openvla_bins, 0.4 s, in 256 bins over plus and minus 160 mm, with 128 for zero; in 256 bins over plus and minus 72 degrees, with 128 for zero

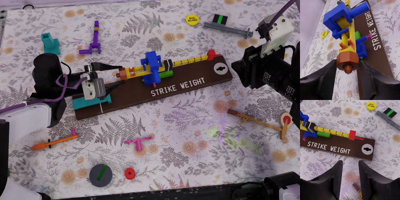R 219 -92 668, -43 -57 70, 88 -43 19, 28. L -86 -69 774, 96 -20 20, 17 97 16, 37. Camera 813, -1 -42 -91

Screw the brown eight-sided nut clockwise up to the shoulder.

128 128 128 128 128 128 84 128 129 129 152 122 133 79
